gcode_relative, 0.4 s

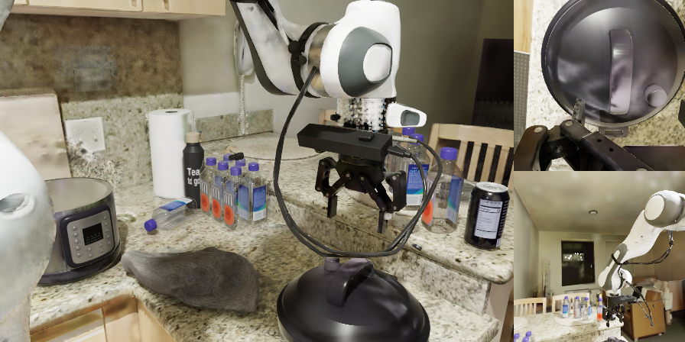R 548 -125 207, 0 0 -100, 19 98 0, 88. Camera -83 -279 495, 84 46 -29, 48 -88 0

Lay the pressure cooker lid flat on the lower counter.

M2
